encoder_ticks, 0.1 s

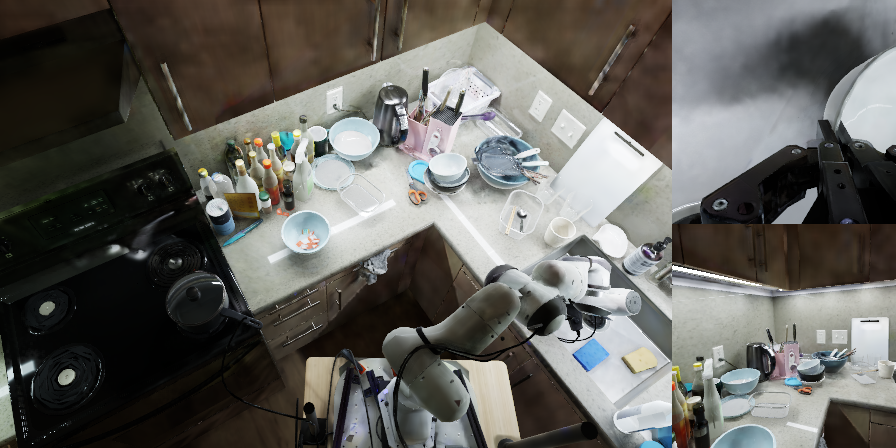R joints -51 67 -20 -72 57 124 -27, 370 -622 -89, 39 18 -91, 85 30 42, 5. Camera -256 219 1456, 53 0 -85, 1 -100 0
1462,2815,1818,1227,2700,3464,1735,5

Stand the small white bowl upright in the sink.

1449,2841,1834,1249,2720,3486,1715,1
